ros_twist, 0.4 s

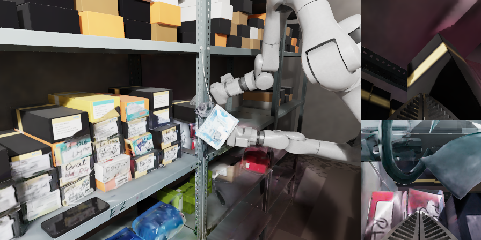R 509 64 77, 87 50 5, -4 -2 100, 0. L 585 33 202, 90 23 -38, -16 -64 -76, 0. Camera -103 945 397, 62 -74 -24, -77 -64 0

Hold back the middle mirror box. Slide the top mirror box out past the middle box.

right_twist: {linear: {x: -0.016, y: -0.001, z: 0.003}, angular: {x: 0.00, y: 0.00, z: -0.01}}
right_gripper: {position: 0.013}
left_twist: {linear: {x: -0.014, y: -0.002, z: 0.016}, angular: {x: -0.04, y: -0.01, z: -0.03}}
left_gripper: {position: 0.000}
